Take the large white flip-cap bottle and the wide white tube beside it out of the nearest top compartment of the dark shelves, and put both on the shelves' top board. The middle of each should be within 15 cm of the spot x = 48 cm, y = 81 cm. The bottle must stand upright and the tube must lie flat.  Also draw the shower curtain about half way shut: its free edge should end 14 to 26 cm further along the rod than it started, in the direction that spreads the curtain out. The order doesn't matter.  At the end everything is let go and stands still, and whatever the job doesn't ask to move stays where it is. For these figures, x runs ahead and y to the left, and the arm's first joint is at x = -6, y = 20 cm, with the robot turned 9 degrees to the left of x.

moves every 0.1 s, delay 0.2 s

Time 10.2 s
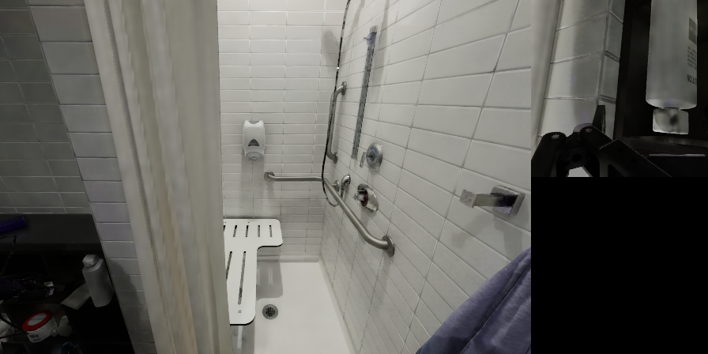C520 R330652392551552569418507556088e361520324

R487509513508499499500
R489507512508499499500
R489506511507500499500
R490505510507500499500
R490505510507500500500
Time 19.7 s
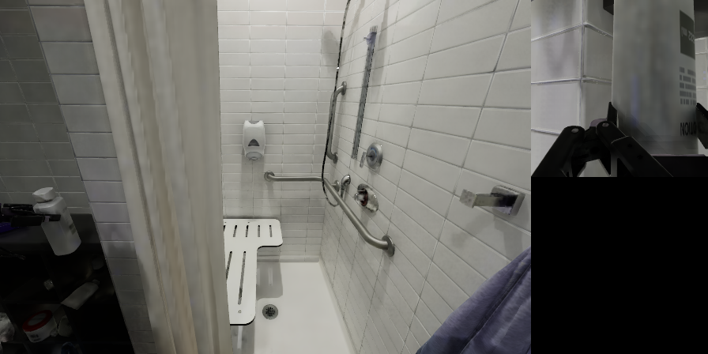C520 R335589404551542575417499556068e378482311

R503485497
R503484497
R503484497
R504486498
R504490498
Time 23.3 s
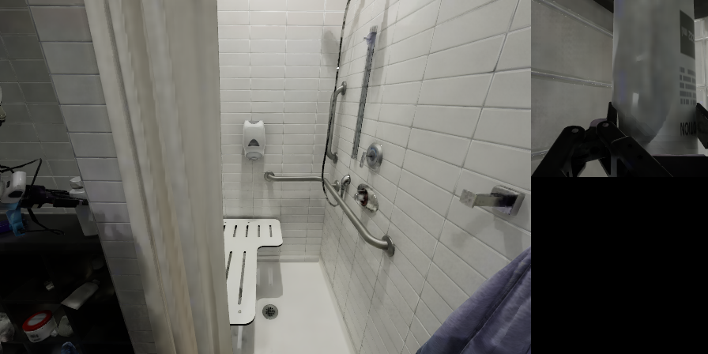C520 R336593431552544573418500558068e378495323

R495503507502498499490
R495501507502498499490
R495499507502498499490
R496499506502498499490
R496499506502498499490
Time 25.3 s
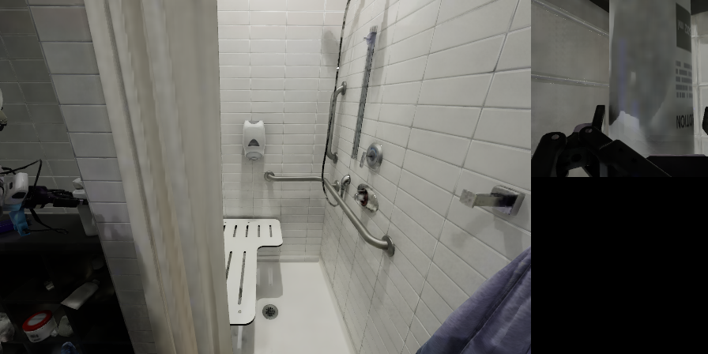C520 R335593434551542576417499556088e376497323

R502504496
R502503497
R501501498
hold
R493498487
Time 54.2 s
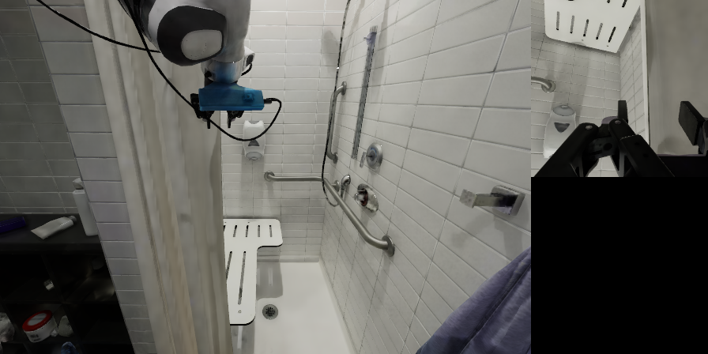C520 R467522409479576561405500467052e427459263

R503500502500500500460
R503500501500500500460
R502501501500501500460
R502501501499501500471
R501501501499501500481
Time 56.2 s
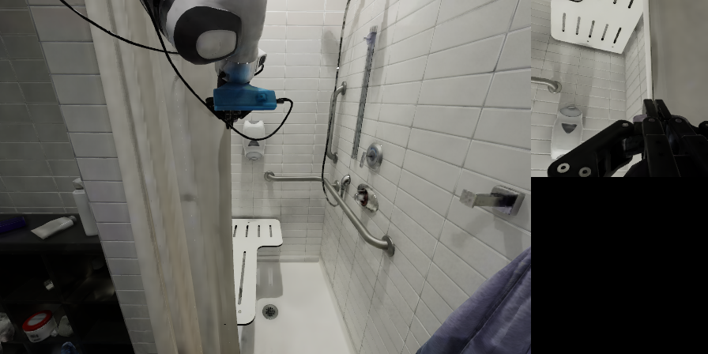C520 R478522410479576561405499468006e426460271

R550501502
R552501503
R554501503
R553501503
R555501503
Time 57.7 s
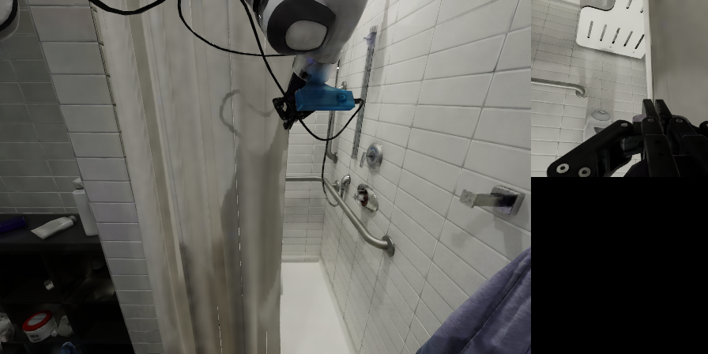C520 R517522411480577561405500469017e430471304

R504497498501499500526
R502496498501499500516
R500496498501498500507
R498498498
R498499499
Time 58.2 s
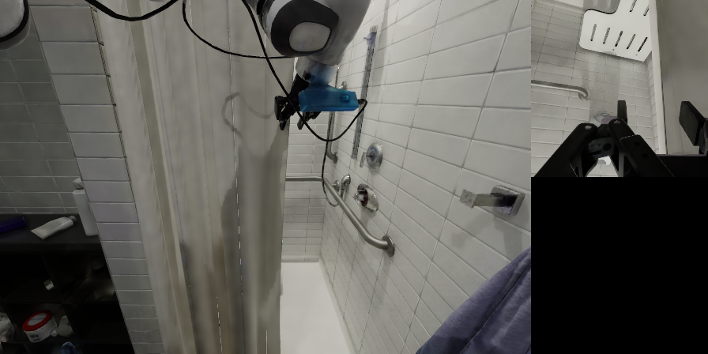C520 R519523411480577561405500469053e431472305

R498499499
R498499499
R498499499
R498499499
hold
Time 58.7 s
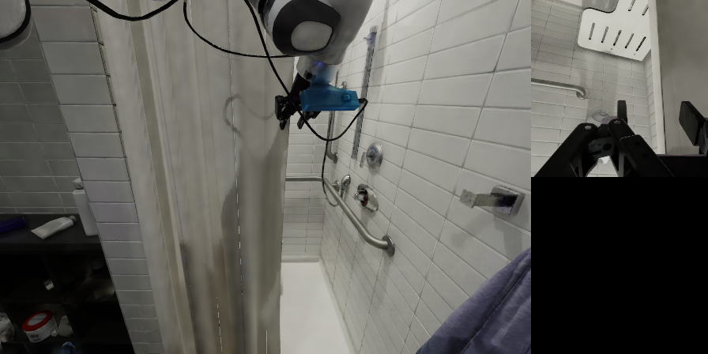C520 R519523410479577560405500467053e432472304

R503491486500500501513
R508483472500500501513
R509475460500500500522
R508469451500501500512
R502467450500500500521
R496469450500500501512
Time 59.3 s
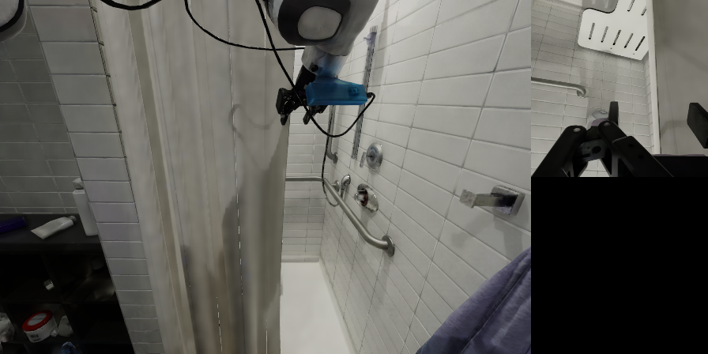C520 R522516403480577561405501467076e432470300

R493481464500500501510
R492493478
R492503490
R493510497498501502500
R495511499497501501500
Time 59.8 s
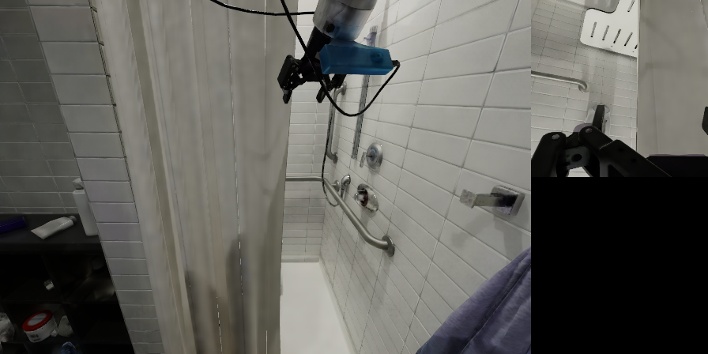C520 R522506391479576562406502466088e432465291

R498508499
R501503499
R504499499
R504498499
R504498500
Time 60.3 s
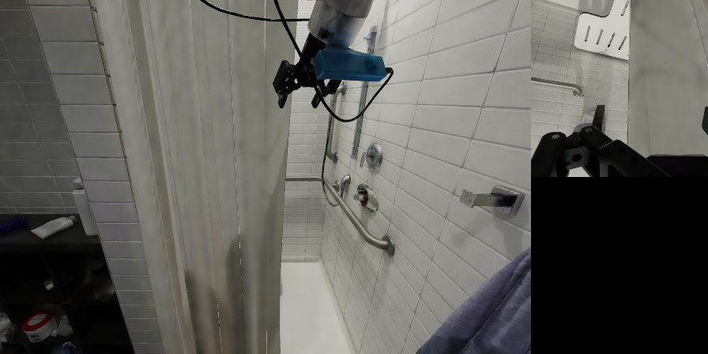C520 R520509390478577560406499466088e431465290

R502498501
hold
hold
hold
hold
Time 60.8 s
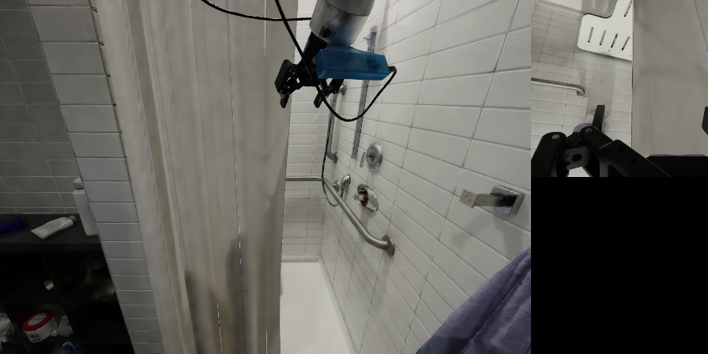C520 R521509390479577560405500467088e431465290

hold
hold
hold
hold
hold
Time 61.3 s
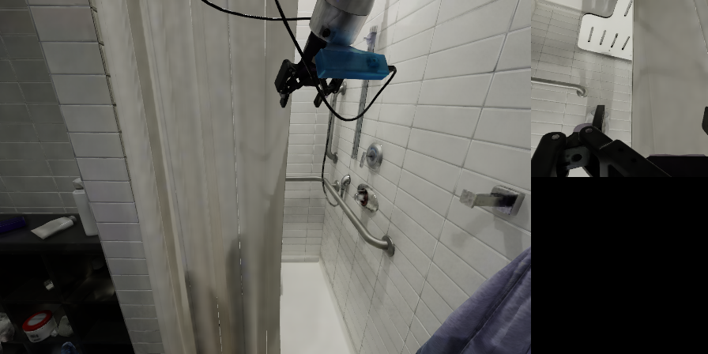C520 R521509390479577560405500467088e431465290

hold
hold
hold
hold
hold
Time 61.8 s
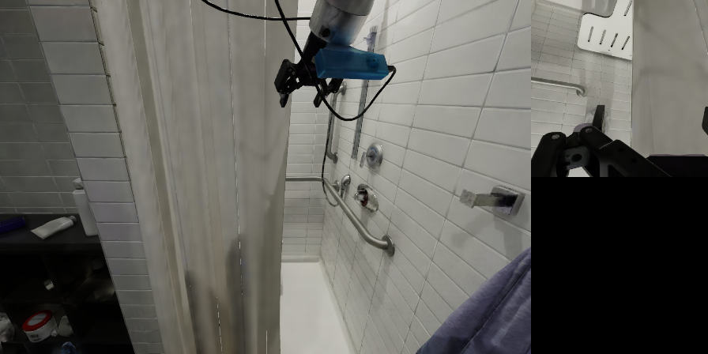C520 R521509390479577560406500467088e431465290

done
